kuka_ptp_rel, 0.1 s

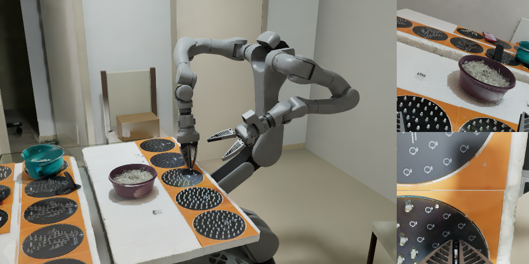R joints 14 -10 -112 -93 -100 54 -16, 425 105 66, 0 24 -97, -100 1 1, 4. L joints 155 0 -14 -167 -33 28 7, 364 264 204, 93 0 -37, 12 -95 29, 119. Camera 977 1675 840, -33 -88 -34, -94 35 0

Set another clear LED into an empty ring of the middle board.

R: PTP_REL {A1 0.02, A2 2.32, A3 -0.21, A4 2.23, A5 0.01, A6 1.33, A7 -0.80}
R: GRIP(0.0)
